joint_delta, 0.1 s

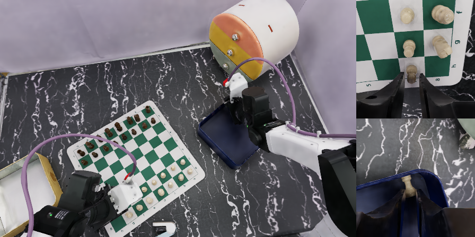R joints 9 111 54 16 2 -12, 462 -252 25, 77 7 -63, 25 -95 20, 16. L joints -24 79 39 -36 17 42, 200 187 35, 12 -36 -92, -93 -36 2, 20. Camera 144 2 754, 39 -7 -92, -18 -98 0

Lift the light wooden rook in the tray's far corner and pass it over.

R505480505468505501484 L501498534450505501503
